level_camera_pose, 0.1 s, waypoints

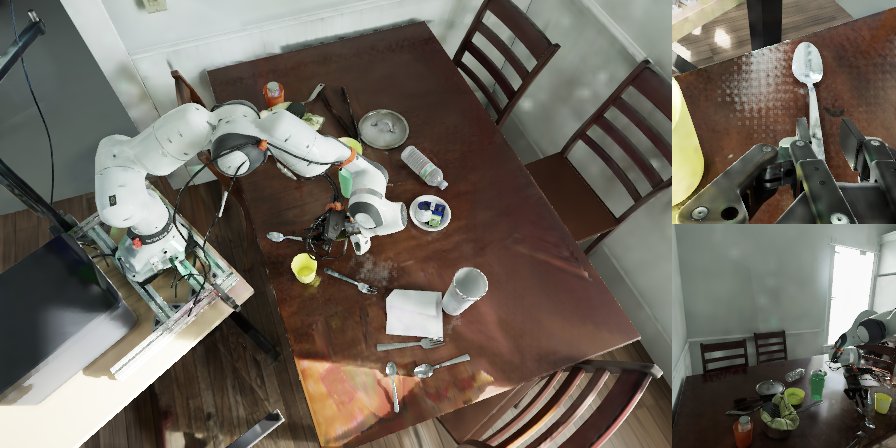R -85 1254 618, -83 55 9, 11 1 99, 29. Camera 1296, 1 89 46, 100 -1 0
R479814405417555509511501599029

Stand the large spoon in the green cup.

R474817405418556509511500599029
